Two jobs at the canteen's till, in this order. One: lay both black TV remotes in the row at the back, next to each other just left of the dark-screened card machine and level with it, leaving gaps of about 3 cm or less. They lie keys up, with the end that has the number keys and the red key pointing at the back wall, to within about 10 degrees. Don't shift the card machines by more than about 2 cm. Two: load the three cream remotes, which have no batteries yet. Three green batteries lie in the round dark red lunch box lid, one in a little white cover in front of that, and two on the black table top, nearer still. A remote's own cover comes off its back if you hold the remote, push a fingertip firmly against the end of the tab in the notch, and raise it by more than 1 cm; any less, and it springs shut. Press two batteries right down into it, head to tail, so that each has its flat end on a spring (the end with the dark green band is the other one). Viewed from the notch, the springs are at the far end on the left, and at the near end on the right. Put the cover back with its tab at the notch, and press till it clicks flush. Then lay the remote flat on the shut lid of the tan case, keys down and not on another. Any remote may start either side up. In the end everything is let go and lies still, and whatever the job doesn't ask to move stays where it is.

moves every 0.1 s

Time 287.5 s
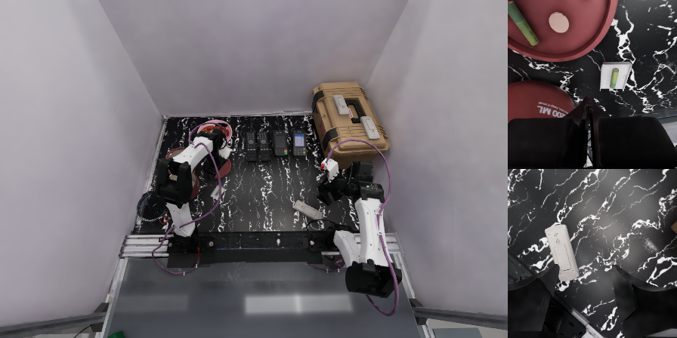C560 R570704341452574548569498572068 L450724367498600494586498449000

R481516490501491500500
R481519491501492501500
R476527485500490501500
R478530488500490502500
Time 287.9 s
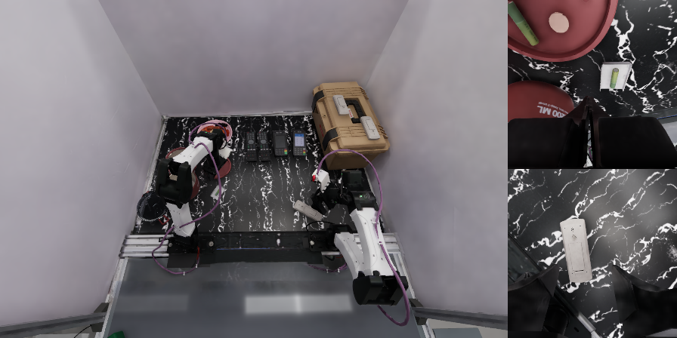C560 R565711335449575541562499578068 L450724367498600494586498449000

R482526495501491502500
R487523501501494502500
R488519504501495502500
R488513504503494502500
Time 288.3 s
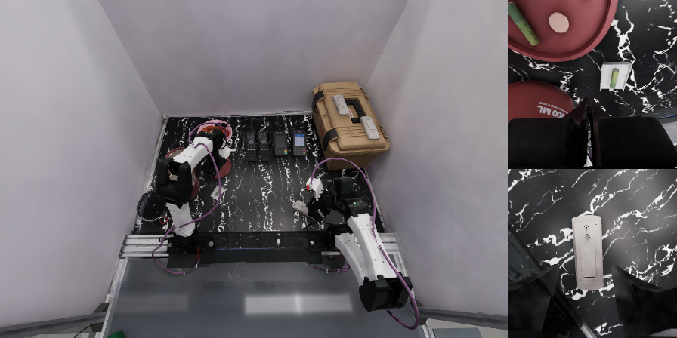C560 R562721330445576535555501584068 L450724367498600494586498449000

R490506507504496502500
R493504508504498502500
R494504509503499502500
R494506509503499502500
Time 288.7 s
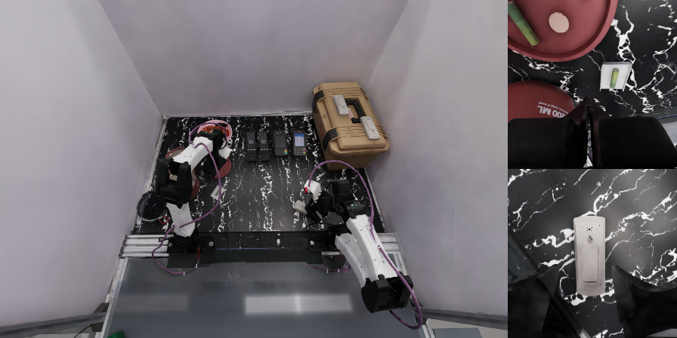C560 R561724330445576535553500585068 L450724367498600494586498449000

R494506508502499502500
R494506508503499502500
R494505508503499503500
R495503508503499503500
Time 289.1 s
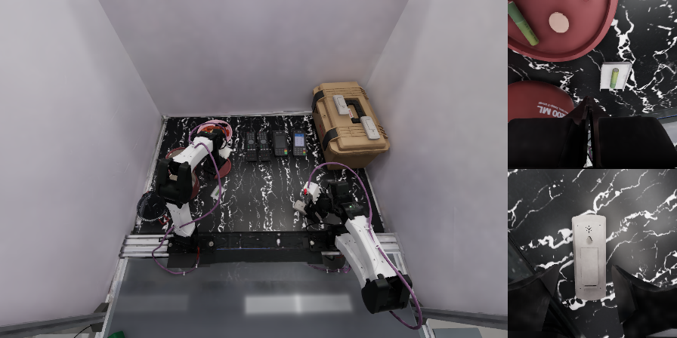C560 R561727330445576535553500585068 L450724367498600494586498449000

R494500508502499502500
R494497509503498502500
R494497508502498502500
R495497507502499502500
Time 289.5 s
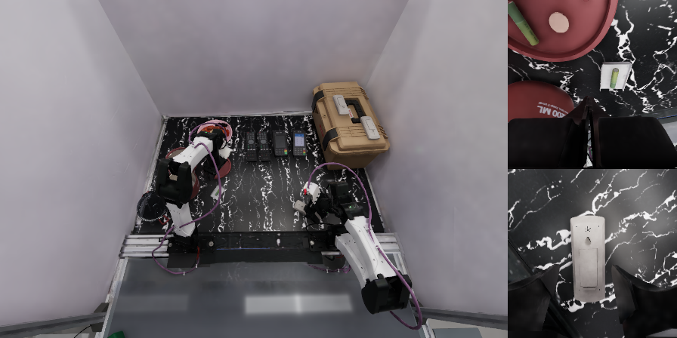C560 R561728331445575536553499585068 L450724367498600494586498449000

R495497507501499502500
R495497506502499502500
R495497504
R496497502
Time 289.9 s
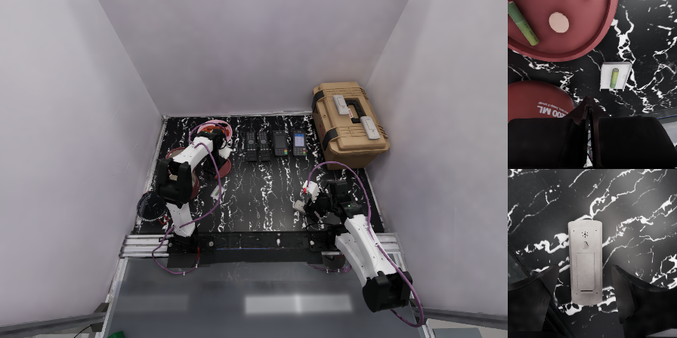C560 R560727332444575536553498585068 L450724367498600494586498449000

R497498501
hold
hold
hold
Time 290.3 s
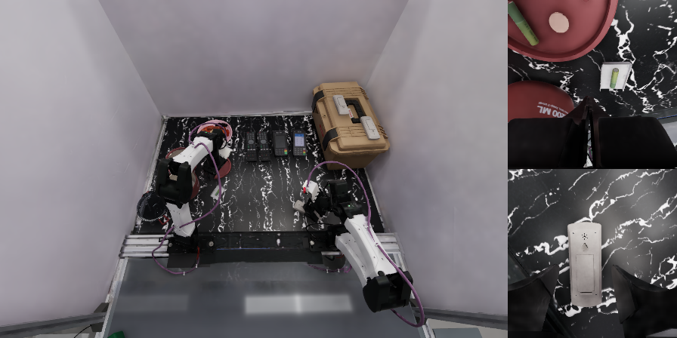C560 R560727333444574537553498585068 L450724367498600494586498449000

hold
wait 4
R501506499499499500500
R502512498
R502512499
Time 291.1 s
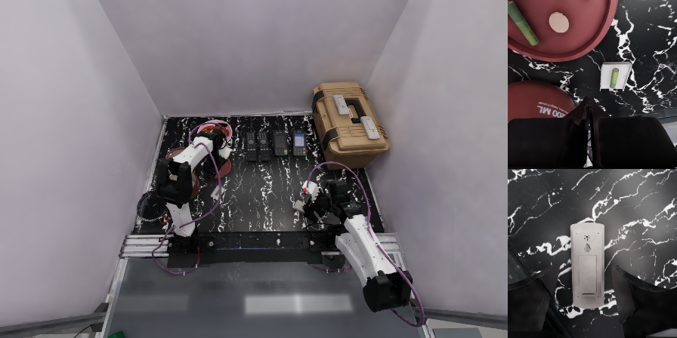C560 R559729332443574535552500585068 L450724367498600494586498449000

R502512500
R502510503
R502510504
R503511504
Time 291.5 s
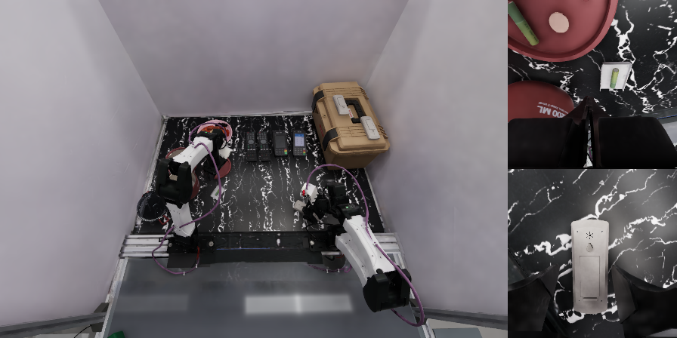C560 R559732331442574534552501586068 L450724367498600494586498449000

R503510504
R502510504
R502508504
R502505504
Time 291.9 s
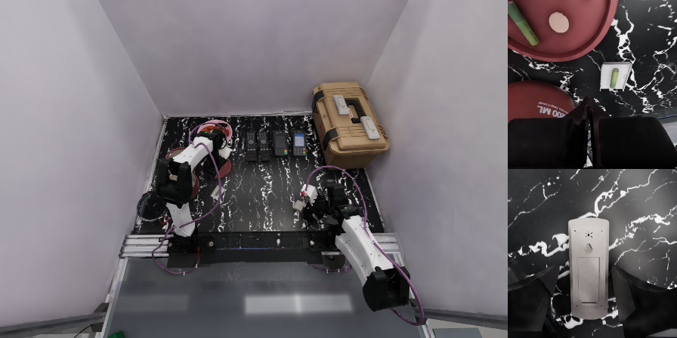C560 R559735331442574534552501586068 L450724367498600494586498449000

R502503504
R502502503
R502502502
R502502502500499499460
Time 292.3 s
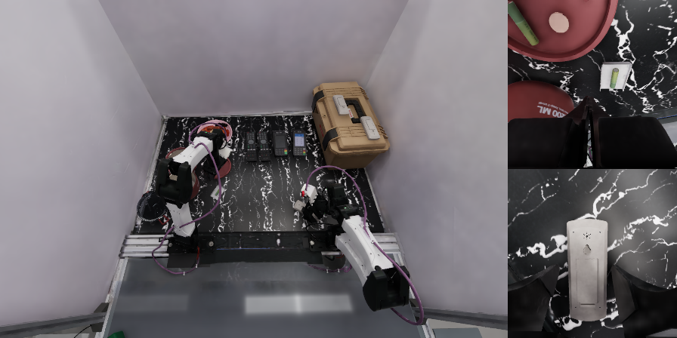C560 R559735332442574535552500586062 L450724367498600494586498449000

R502502501500499499460
R502502501500500499460
R503501500500500499460
R503501499500500499460
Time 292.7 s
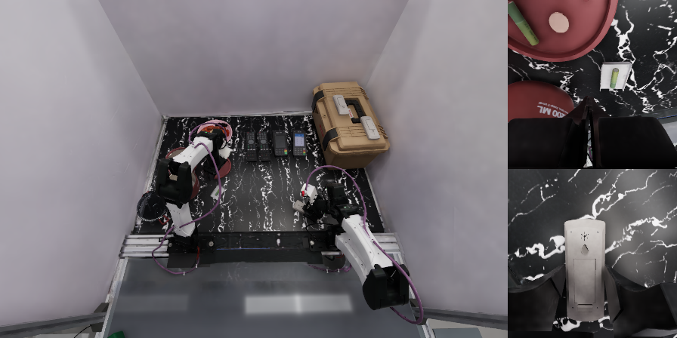C560 R559735332442573535551500586048 L450724367498600494586498449000

R502501499500500499460
R501501499
R501501498
R501501498
R501501498
R501501498
R501501498
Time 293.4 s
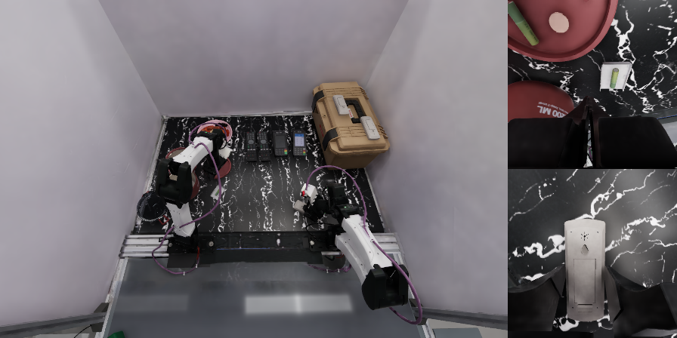C560 R559735333442573535551499586048 L450724367498600494586498449000

R501501498
R501501498
R500501499
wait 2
R501493499
R501484499
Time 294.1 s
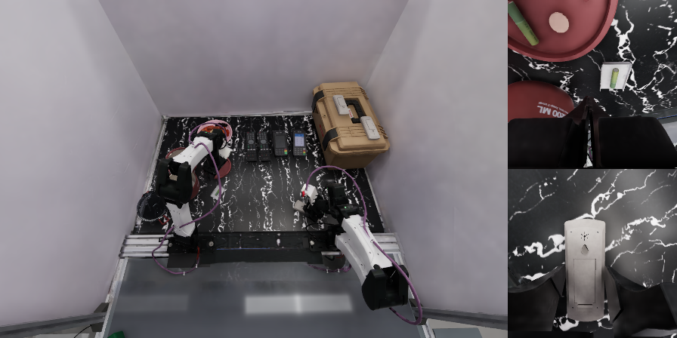C560 R559735332442574535551499586048 L450724367498600494586498449000

R500476499
R500468503
R488455516503506500490
R477448525503511500490
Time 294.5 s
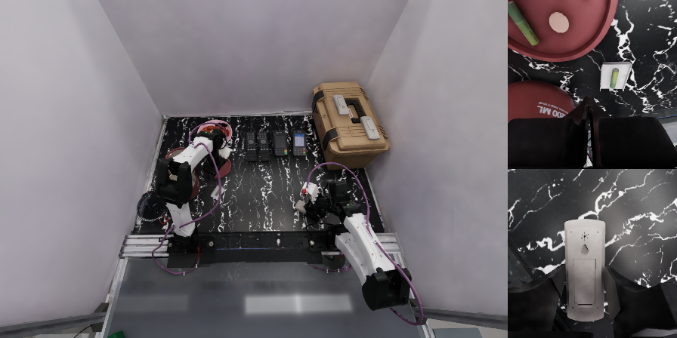C560 R559728331444576532552502586048 L450724367498600494586498449000

R466456532504515500490
R462468536503519501490
R463479542504523502490
R459481546507524504490
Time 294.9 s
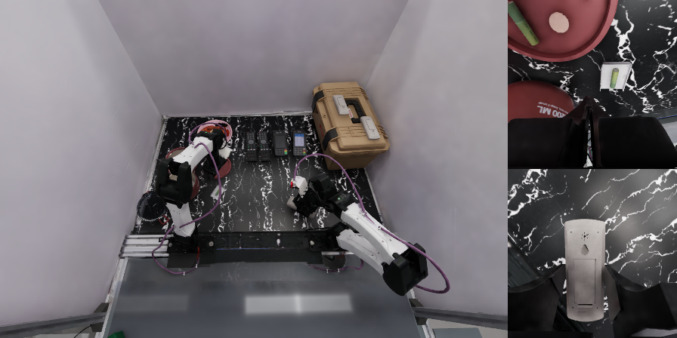C560 R549725334452582531558503582048 L450724367498600494586498449000

R454478550511523506490
R449477550513522508490
R446477550514521509490
R444479548513521510490
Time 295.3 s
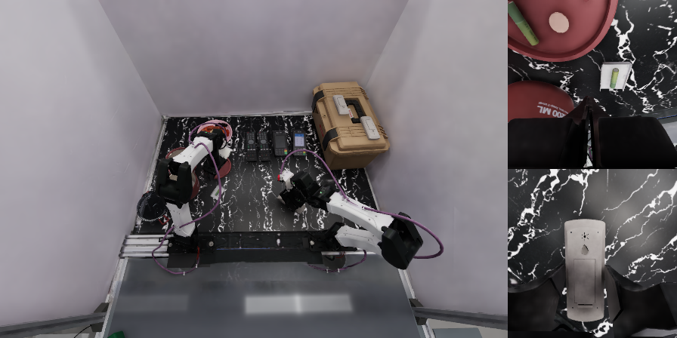C560 R538727341460584537569500573048 L450724367498600494586498449000

R443481545513520510490
R442482542513520511490
R440483540513520511490
R440484538513520512490
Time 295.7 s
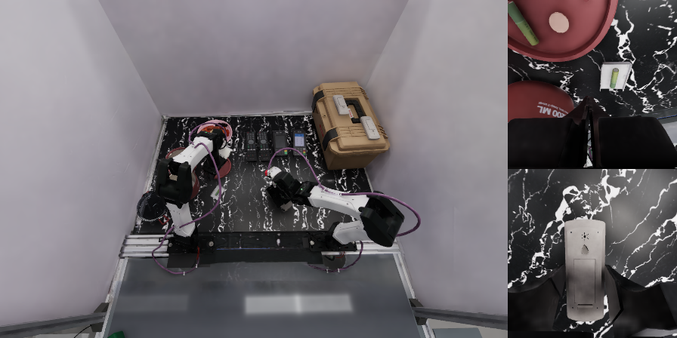C560 R525730347467583545578497563048 L450724367498600494586498449000

R440486536513519512490
R443486533512518512490
R448485530512517512490
R453484527511515512490
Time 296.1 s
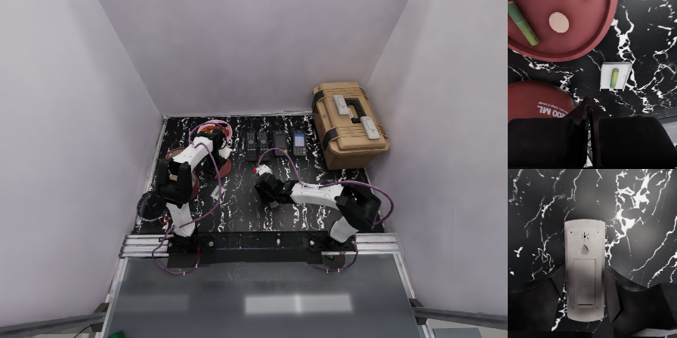C560 R513733351472581551585495553048 L450724367498600494586498449000

R463481523510512511490
R473480520509509510490
R480479517509507509490
R482480516508505509490
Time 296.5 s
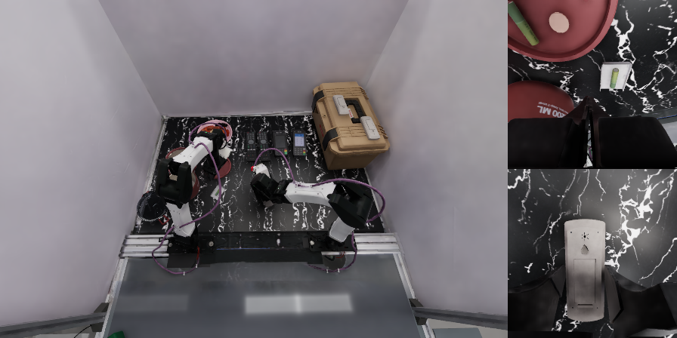C560 R510733353474580554587496548048 L450724367498600494586498449000

R482480515508504509490
R481486514508504509490
R483492513507503508490
R486498510505502506490
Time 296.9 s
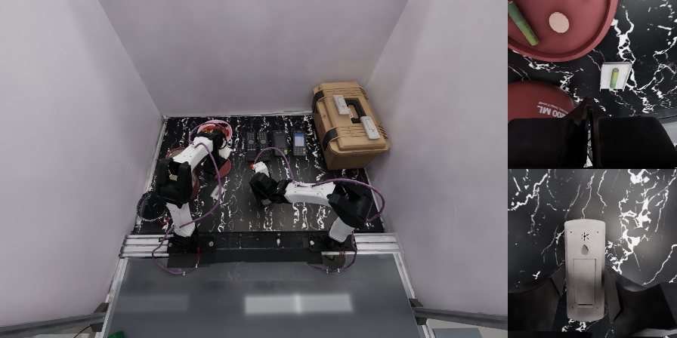C560 R507731355472576559589498546048 L450724367498600494586498449000

R491503507503501503490
R494506505503501502490
R496506504502501502490
R496507503502501502490
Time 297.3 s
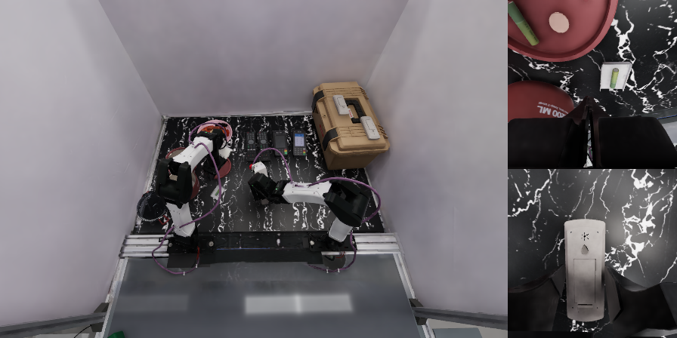C560 R505733357471575560589498545049 L450724367498600494586498449000

R498509501
R500510501
R501509500
R502507499
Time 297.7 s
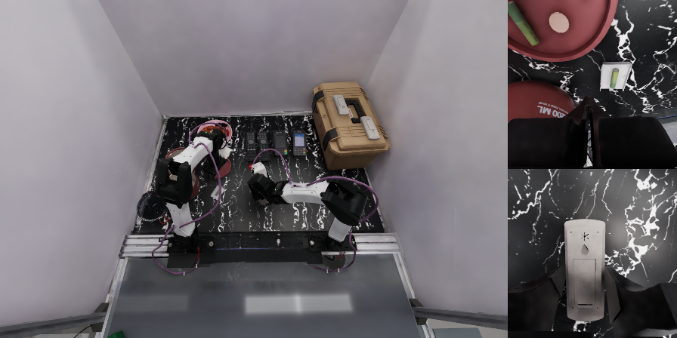C560 R505734357471574560589499545049 L450724367498600494586498449000

R502505499501500501531
R502505499501500500531
R502504499501500500529
R502504499
